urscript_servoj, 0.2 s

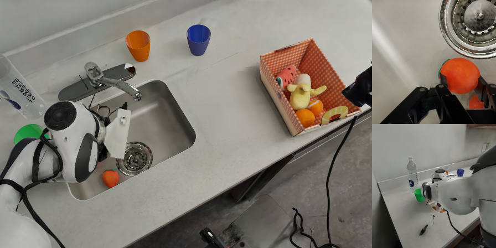R joints 59 84 -61 -103 88 131 -86, 631 -33 -102, 13 -17 -98, -68 70 -22, 39. Camera 197 -2 769, 34 -28 -90, -63 -78 0
servoj([1.0286, 1.4665, -1.0714, -1.8020, 1.5315, 2.2939, -1.4988])
rq_move(141)

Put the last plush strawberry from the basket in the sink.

servoj([1.0108, 1.4693, -1.0563, -1.7838, 1.5188, 2.3224, -1.4905])
rq_move(255)
